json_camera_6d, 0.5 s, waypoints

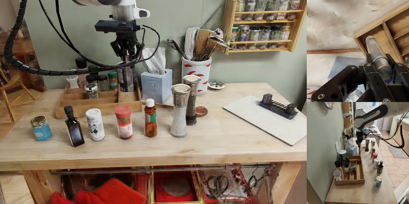R -96 -150 820, 3 86 51, -92 -17 35, 26. Camera 494, -3 -86 -50
{"arm": {"position": [-0.096, -0.150, 0.820], "rotation": [-0.392, 0.479, -0.786, -0.920, -0.174, 0.353], "gripper": 0.026}}

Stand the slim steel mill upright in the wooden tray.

{"arm": {"position": [-0.118, -0.143, 0.861], "rotation": [-0.334, 0.480, -0.811, -0.942, -0.148, 0.300], "gripper": 0.000}}
